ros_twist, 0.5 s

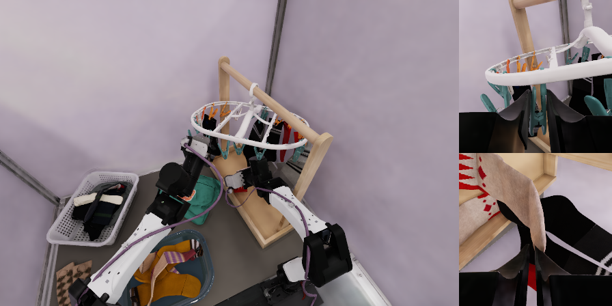R 417 -341 206, 79 1 -62, 61 1 79, 4. L 410 -155 468, 70 -64 32, -61 -77 -20, 17. Camera -59 -41 916, 63 -26 -73, -38 -92 0

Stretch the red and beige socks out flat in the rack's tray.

right_twist: {linear: {x: -0.002, y: -0.001, z: 0.001}, angular: {x: 0.01, y: -0.01, z: 0.00}}
right_gripper: {position: 0.000}
left_twist: {linear: {x: 0.000, y: 0.000, z: 0.000}, angular: {x: 0.00, y: 0.00, z: 0.00}}
left_gripper: {position: 0.012}
